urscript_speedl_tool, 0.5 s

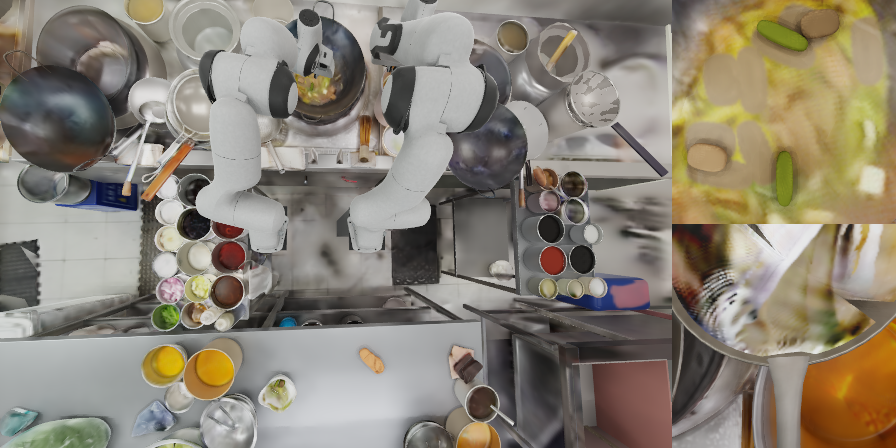R 300 813 701, 0 100 5, 100 0 -2, 11. L -37 934 753, -1 99 11, 98 3 -21, 26. Camera 1053, 8 99 7, 100 -8 0

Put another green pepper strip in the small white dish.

speedl(in_tool([0.000, 0.000, 0.000, 0.00, 0.00, 0.00]), a=5) # right
rq_move(255) # right
speedl(in_tool([-0.001, 0.000, 0.095, 0.00, 0.00, 0.00]), a=5) # left
rq_move(171) # left
